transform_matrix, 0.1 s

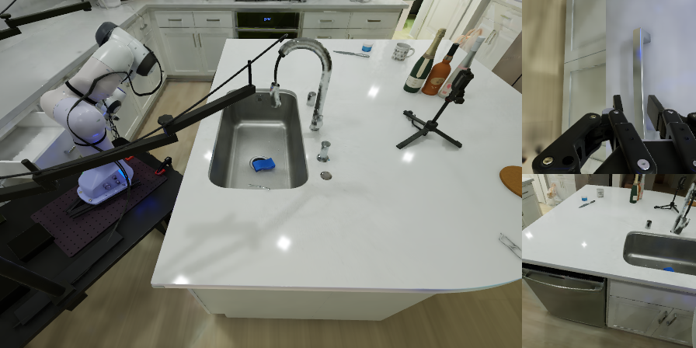R 85 467 -138, -75 31 -59, -36 56 75, 32. Camera -209 -915 705, 55 37 -75, 56 -83 0
matrix: -0.559 -0.362 -0.746 0.085 -0.771 0.558 0.307 0.467 0.305 0.747 -0.591 -0.138; gripper: 0.032

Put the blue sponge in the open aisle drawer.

matrix: -0.646 -0.289 -0.706 0.142 -0.645 0.701 0.303 0.433 0.408 0.652 -0.640 -0.081; gripper: 0.033
